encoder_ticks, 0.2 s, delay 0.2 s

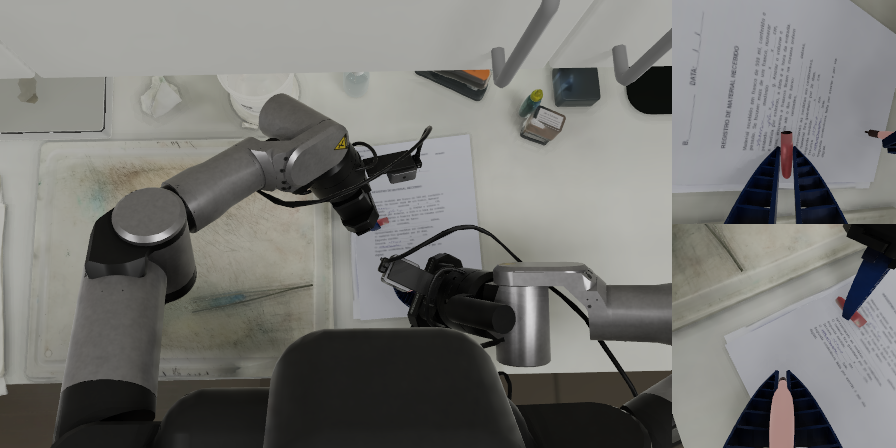R joints -45 -71 85 -134 -28 43 -63, 218 -107 46, 20 44 -88, 91 -41 0, 8. L joints -70 18 -75 -51 -79 -65 -59, 330 -62 19, -30 -38 -88, -87 -27 41, 12. Camera 129 4 1120, 18 0 -98, -2 -100 0
1542,1246,3011,522,1733,2534,1335,8,1254,2250,1189,1462,1145,1306,1376,12

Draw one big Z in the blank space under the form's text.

1556,1305,3007,510,1767,2597,1368,0,1246,2252,1171,1463,1164,1314,1378,0
